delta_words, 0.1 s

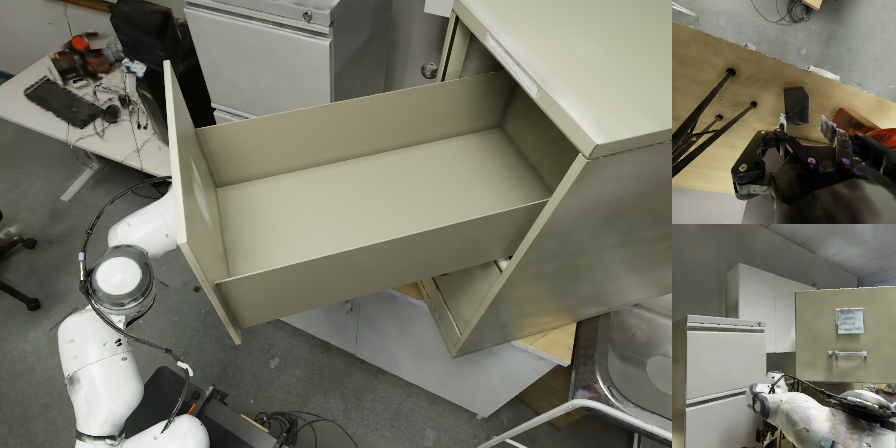R -114 1022 789, 2 98 17, -99 -1 16, 61. Camera 1106, -1 81 59, 100 1 0

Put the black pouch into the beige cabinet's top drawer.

R right 8 down 20 away 4 tipright 1 close 1
